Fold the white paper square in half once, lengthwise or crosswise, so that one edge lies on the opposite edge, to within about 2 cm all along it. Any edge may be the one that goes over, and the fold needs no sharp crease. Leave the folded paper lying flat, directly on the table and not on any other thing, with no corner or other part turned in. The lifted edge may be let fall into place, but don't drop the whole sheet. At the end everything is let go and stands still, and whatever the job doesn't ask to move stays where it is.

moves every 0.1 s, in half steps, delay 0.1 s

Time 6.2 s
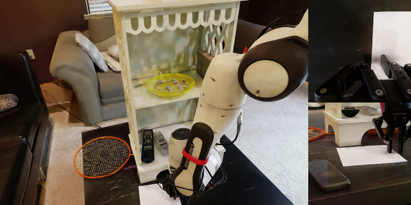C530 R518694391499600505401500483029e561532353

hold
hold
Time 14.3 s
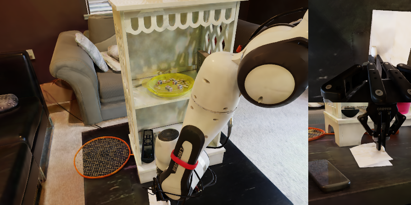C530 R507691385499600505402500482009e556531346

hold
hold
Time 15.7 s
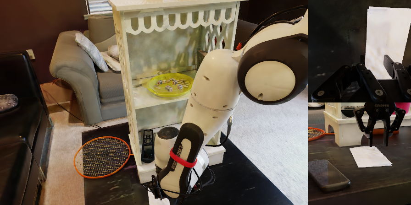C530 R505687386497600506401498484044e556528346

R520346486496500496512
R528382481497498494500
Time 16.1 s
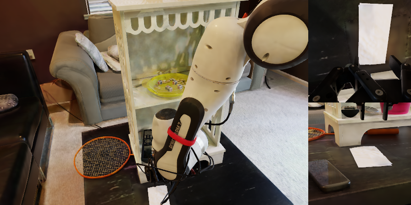C530 R502671388495600507401496485060e556514346

R537478474495496491500
R531486477497496492500
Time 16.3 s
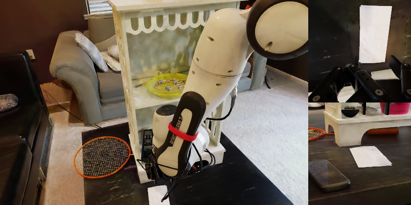C530 R504668387496600507401497485060e557510346

R524484480497496494500
R518482486499496494500
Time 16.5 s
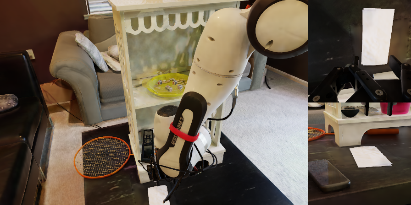C530 R505668386497600506401498485060e557509346

R513482493
R508486499
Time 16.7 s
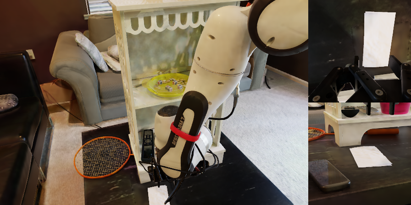C530 R506667385498600505401499484060e557508345

R506494503
R504500504
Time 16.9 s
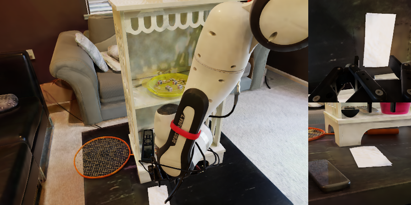C530 R507666384499600505401500484060e557507345

R502506504
R500508504
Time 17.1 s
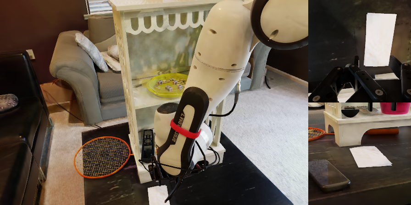C530 R507665384499600505401500483060e557506345

R498508502
R496506502
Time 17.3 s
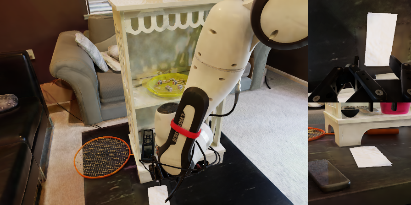C530 R508665384500600505401501483060e557506345

R496506502
R496506502
R496506502
R496506502
R496506504
R496506504
R494504503
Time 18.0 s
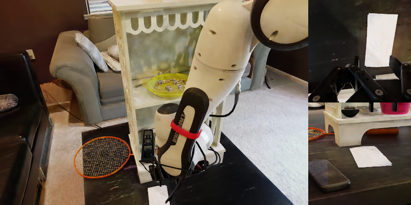C530 R508666384500600505401501483060e557506344

R494502503
R496502504
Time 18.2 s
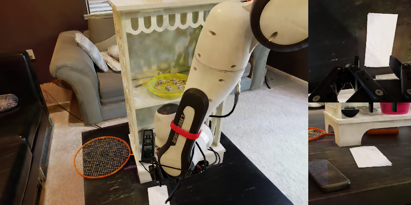C530 R507666384500600505401501483060e557506345

hold
hold
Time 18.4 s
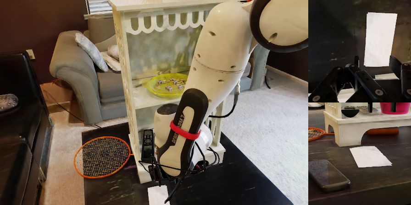C530 R507666385499600505401500483060e556507345

hold
hold
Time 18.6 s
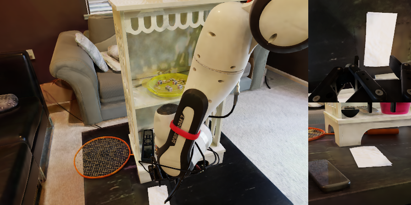C530 R507666385499600506401500483060e556507345

hold
hold
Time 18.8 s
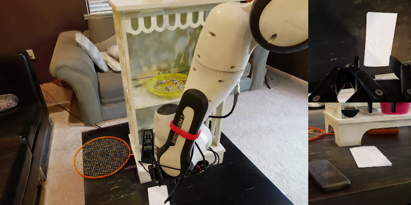C530 R507666385499600506401500483060e556507345

done
